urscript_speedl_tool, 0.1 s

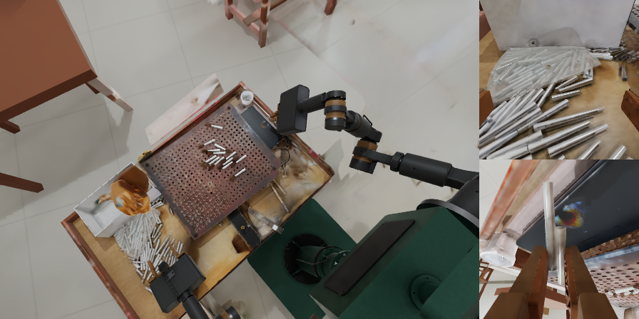R 115 914 402, -50 85 16, -12 11 -99, 8. L -249 940 -57, -62 36 70, 76 3 65, 72. Camera 1016, 0 96 26, 100 0 0

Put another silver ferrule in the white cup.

speedl(in_tool([-0.144, -0.192, 0.132, 0.26, -0.77, 0.59]), a=5) # right
rq_move(245) # right
speedl(in_tool([0.000, 0.000, 0.000, 0.00, 0.00, 0.00]), a=5) # left
rq_move(0) # left
